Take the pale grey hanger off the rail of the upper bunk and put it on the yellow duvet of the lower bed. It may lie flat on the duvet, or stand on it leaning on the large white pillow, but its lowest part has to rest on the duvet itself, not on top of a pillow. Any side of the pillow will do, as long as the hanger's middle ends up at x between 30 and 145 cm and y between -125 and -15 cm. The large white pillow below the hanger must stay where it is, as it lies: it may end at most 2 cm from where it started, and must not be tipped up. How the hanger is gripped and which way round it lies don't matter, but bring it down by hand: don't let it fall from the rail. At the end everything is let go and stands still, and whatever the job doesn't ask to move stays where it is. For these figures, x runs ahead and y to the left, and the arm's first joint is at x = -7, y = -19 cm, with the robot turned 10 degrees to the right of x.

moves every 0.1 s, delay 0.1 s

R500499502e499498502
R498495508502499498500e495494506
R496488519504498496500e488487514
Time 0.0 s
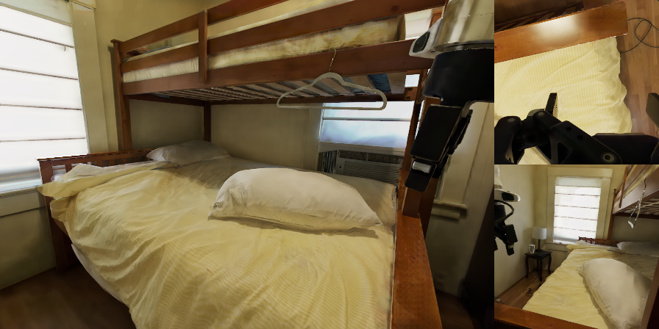C512 R568522325493599514423503436088e678461259

R494480533506496493500e480479523
R489472548507495490500e470471535
R486466563509495487500e459465546
R483463577510495484500e449462556
R482462591511496481500e440462564
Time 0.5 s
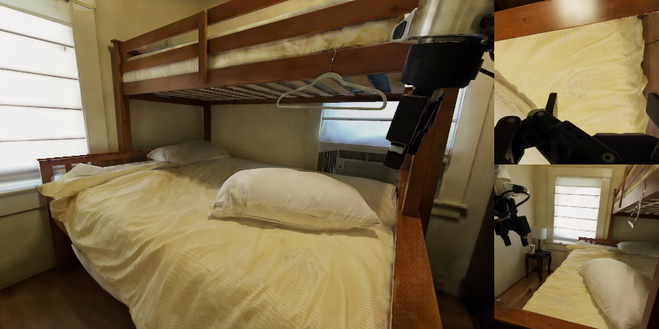C512 R567514339500597526426518435088e672456265

R481462604512497478500e432466570
R482463615514499476500e425472574
R483464624516501474500e419480577
R484465629518502473500e416490577
R486465629519504472500e415500575
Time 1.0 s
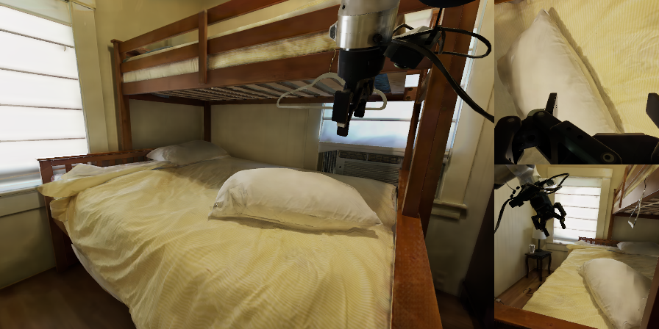C512 R564502380524585546436550441088e651447286

R488464626520505472500e415510571
R489463619521506471500e417518566
R490461608522506472500e421526560
R489461595521506473500e427531554
R488461580520506475500e434534547
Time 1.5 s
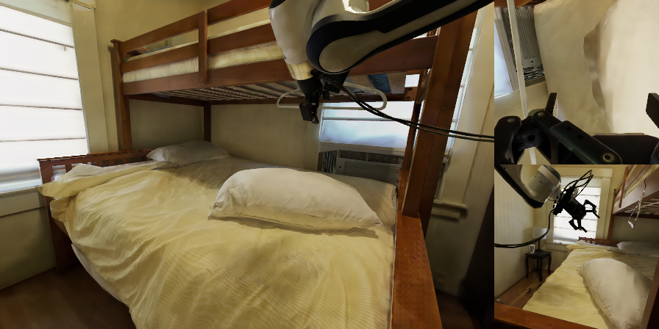C512 R564491425551555565457583464088e626449309

R488462565519506477500e442535540
R487465551517506480500e451533532
R488470537513505484500e461529525
R490475523509504489500e471522517
R493481512505503493500e481514510
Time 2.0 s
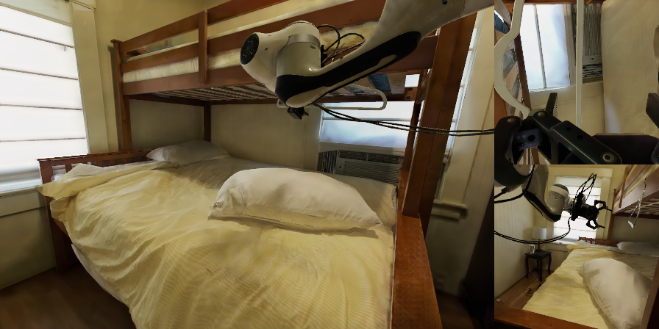C512 R561482447565525572479597485088e609458321

R495484505503502496500
R497486501502501497500
R499487500
R500489500
R500490500
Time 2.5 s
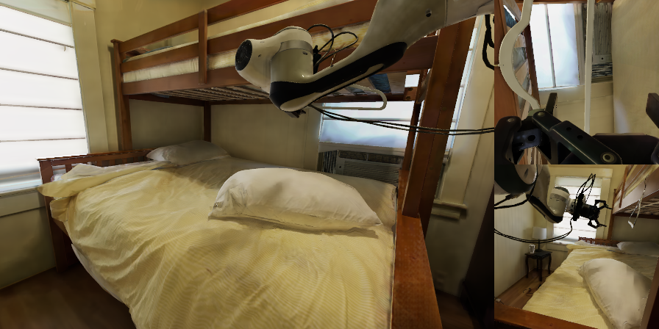C512 R560480449566521572481598489088e606461323

R499492500
R499495500
R499498500
hold
hold
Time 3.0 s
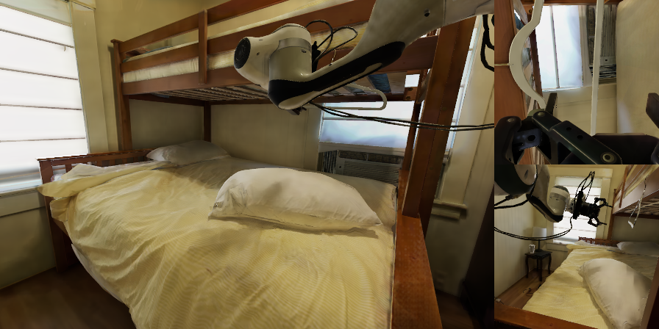C512 R560478449567519571483598489088e605461323

hold
hold
hold
R510504507499501501500
R520507515499502501500
R529511522499502501494
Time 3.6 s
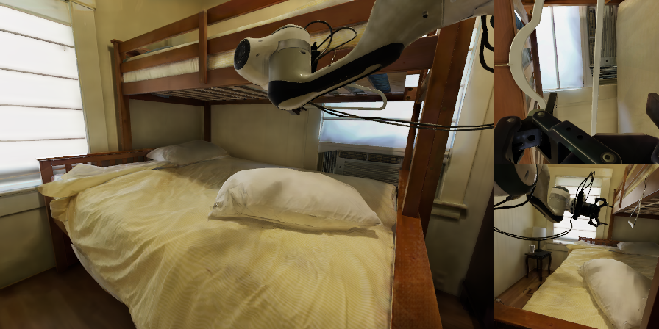C512 R561478450568519571483598490088e605462323

R533514527498502502494
R532517528498501502493
R529517525498500502500
R522516519498499503500
R517515515498498503500
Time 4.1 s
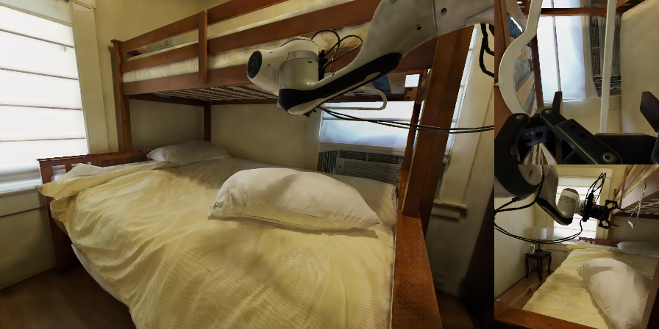C512 R572480459572518567484598491079e606462327

R514514513499498503500
R512513511499498503500
R511513510499498503500
R510512509499498503500
R508511508499498503500
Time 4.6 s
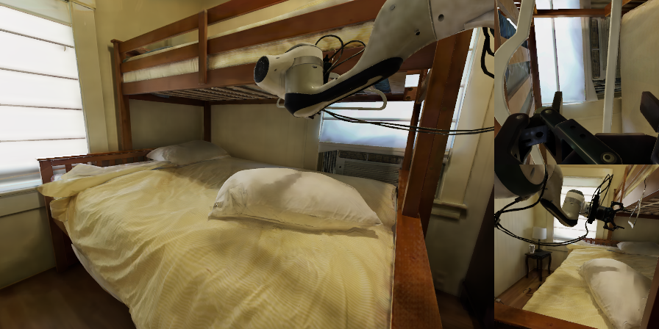C512 R577482463572518567484598490079e608462328

R508511508499498503491
R508511508499497503491
R507511508499497503494
R506511506499498503460
R504510504499498503460
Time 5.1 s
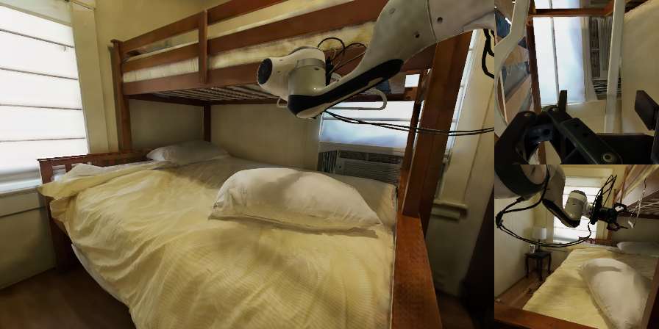C512 R579482466572519567484598490070e608462329

R502509503499498503460
R502509502499498503460
R502509502499498503460
R502509502499498503460
R502508501499498503463
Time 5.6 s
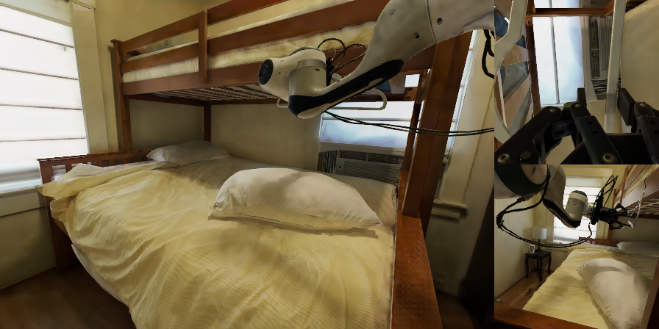C512 R579483466572519567484598490032e608462329

R502506500500499503472
R502503498500499503481
R501500496500499502490
R501499496500499501490
R501499497500500501490
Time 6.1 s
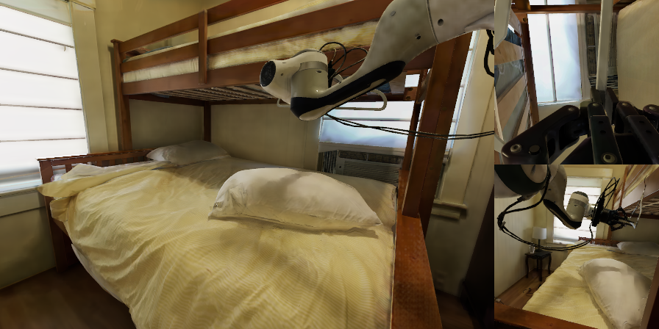C512 R580485467570520568482598489010e609462329

R500499498
hold
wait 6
R500495500500497499490
R501490499500494499490
R501482498500491499490
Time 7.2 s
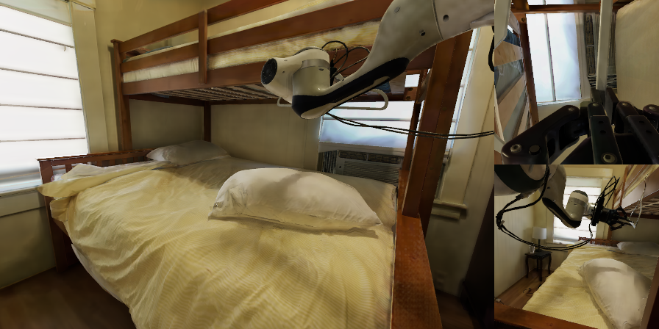C512 R580485466569521569481598489010e611461328

R503474496500489499490
R503470494500489498490
R504469493500489498490
R501473491499492497490
R498478490499494497490
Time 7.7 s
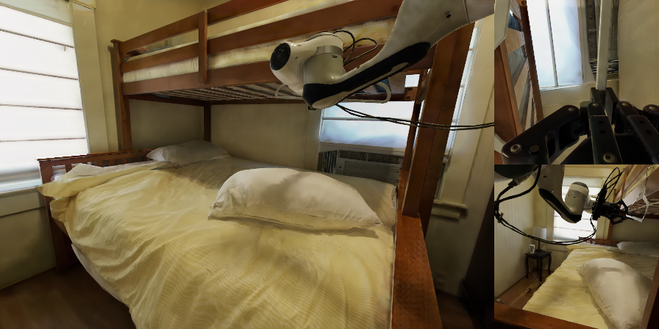C512 R580475465561522576480597488010e616456323

R492485484499496496490
R486491479499497496490
R483495475500498496490
R484495473500499495490
R487495474500500496490
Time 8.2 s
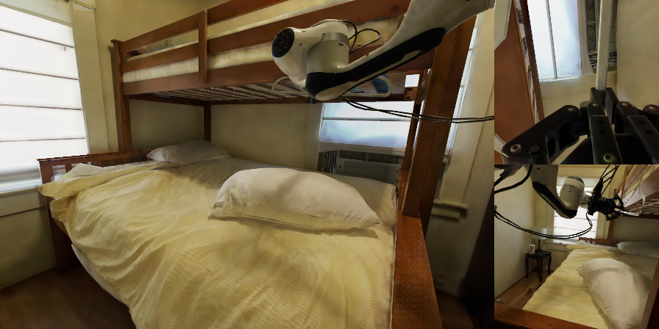C512 R575473460558523578480597486010e619454320

R492494480501500496490
R496495483501500497490
R498495486501501497490
R498496487501501497490
R497496487501501497490
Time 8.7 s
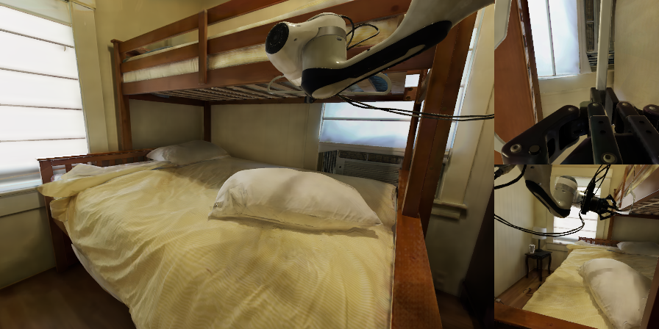C512 R571473454558523578481597485010e618453318

R497496487501501497490
R497496487
R497496487
R499496490
R501496492
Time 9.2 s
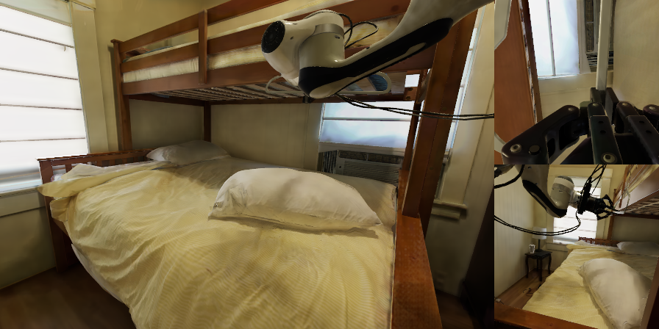C512 R568473450558523578482597485010e618453317

R503496494
R503496495
R503496495
R503495495
R502496496
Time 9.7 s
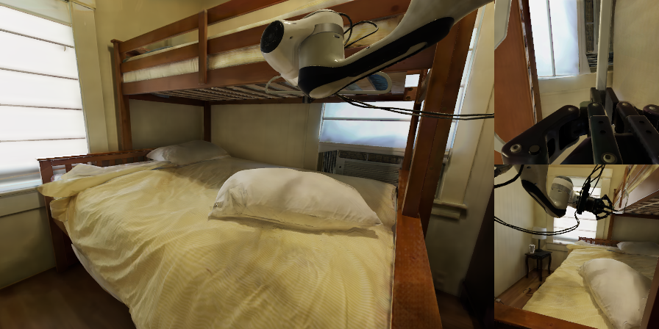C512 R569473450559523578483597485010e618453317

R502496498
R502498500
R502499501
hold
hold
